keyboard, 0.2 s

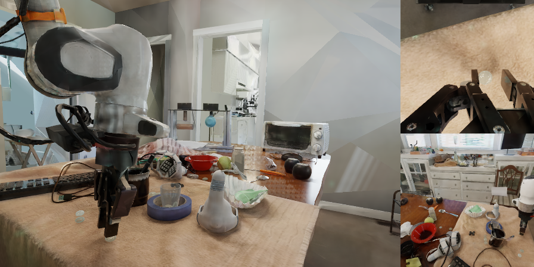R -161 208 386, -9 99 -7, -66 -1 75, 30. Camera 244, 0 9 100, 100 -3 0

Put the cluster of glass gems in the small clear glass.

> f5 x1
